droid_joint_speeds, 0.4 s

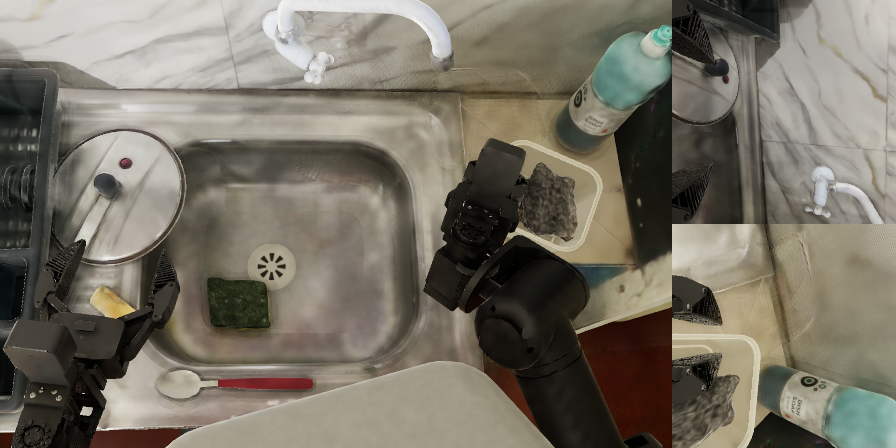R joints -3 -19 19 -119 -49 42 -71, 492 -262 189, 70 -44 -57, -45 -88 14, 27. L joints 47 8 8 -148 10 25 -4, 369 232 269, 94 -13 -30, -14 -99 0, 92. Camera 150 15 992, 31 -5 -95, -2 -100 4

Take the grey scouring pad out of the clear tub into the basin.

[0.02, 0.05, -0.07, -0.35, -0.21, 0.29, -0.32, 0.70, 0.00, 0.00, 0.00, 0.00, 0.00, 0.00, 0.00, 0.00]
